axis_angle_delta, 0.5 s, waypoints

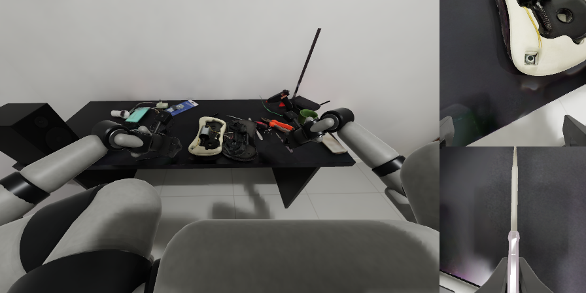R 535 -232 89, 48 18 -86, 39 -92 2, 7. L 480 252 136, 61 -28 -74, -42 -91 0, 75. Base. Camera 64 59 548, 70 0 -71, 0 -100 0

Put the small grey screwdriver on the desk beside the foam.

right position: 0.0 8.8 3.2; rotation: 0.43 -0.77 -0.48 7.8; gripper: 0.1
left position: 0.0 0.0 0.0; rotation: -0.04 -0.30 0.95 0.1; gripper: 7.6
base: 0.0 0.0 0.0
